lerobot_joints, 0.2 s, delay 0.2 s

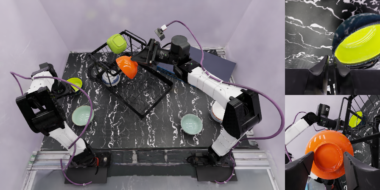R joints 31 100 82 15 -39 54, 365 65 338, 35 94 -5, 53 -24 -82, 52. L joints 27 104 77 -52 1 -93, 353 443 85, 18 7 -98, 85 50 19, 9. Camera -126 25 850, 51 2 -86, 0 -100 -2
{"right_j1.pos": 30.5, "right_j2.pos": 99.5, "right_j3.pos": 81.8, "right_j4.pos": 14.7, "right_j5.pos": -38.8, "right_j6.pos": 54.0, "right_grip.pos": 58, "left_j1.pos": 26.9, "left_j2.pos": 103.6, "left_j3.pos": 76.9, "left_j4.pos": -52.1, "left_j5.pos": 0.9, "left_j6.pos": -93.0, "left_grip.pos": 10}

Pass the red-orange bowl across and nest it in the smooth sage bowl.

{"right_j1.pos": 28.3, "right_j2.pos": 92.5, "right_j3.pos": 64.6, "right_j4.pos": 30.5, "right_j5.pos": -46.5, "right_j6.pos": 73.6, "right_grip.pos": 46, "left_j1.pos": 21.6, "left_j2.pos": 88.2, "left_j3.pos": 71.5, "left_j4.pos": -52.3, "left_j5.pos": 3.5, "left_j6.pos": -88.3, "left_grip.pos": 33}
